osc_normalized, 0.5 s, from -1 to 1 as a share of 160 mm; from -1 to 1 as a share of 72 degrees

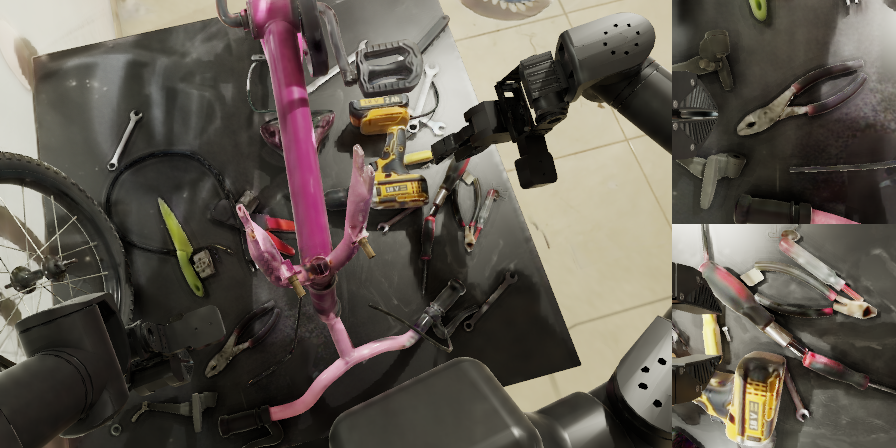R 444 -320 85, 19 25 -95, 16 95 28, 40. L 296 255 75, 1 0 -100, -100 9 -1, 5. Camera 150 44 971, 28 -13 -95, -42 -91 0

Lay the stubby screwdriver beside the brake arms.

[0.022, 0.040, -0.028, 0.005, 0.032, -0.181, 0.43, 0.006, 0.076, -0.224, -0.004, 0.006, 0.004, 1.00]
